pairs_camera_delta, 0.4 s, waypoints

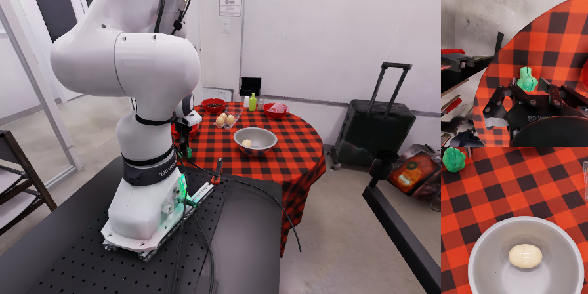R -152 24 944, 0 84 54, -2 -54 84, 62. Camera 557, 0 -84 -54

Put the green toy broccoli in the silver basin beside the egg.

position x=+0 y=-3 z=-1 rotation rx=+0.0 ry=+0.1 rz=-0.1 grip=-48
